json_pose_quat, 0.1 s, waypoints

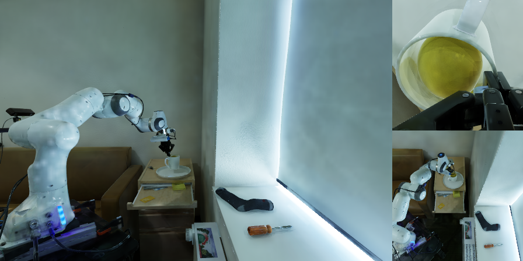R 799 201 476, 22 -4 -97, -27 96 -10, 6. Camera -210 -839 844, 79 60 -13, 61 -79 -1
{"arm": {"position": [0.799, 0.201, 0.476], "rotation": [0.107, -0.143, 0.983, -0.037], "gripper": 0.006}}

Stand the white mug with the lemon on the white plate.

{"arm": {"position": [0.798, 0.203, 0.475], "rotation": [0.107, -0.144, 0.983, -0.035], "gripper": 0.000}}
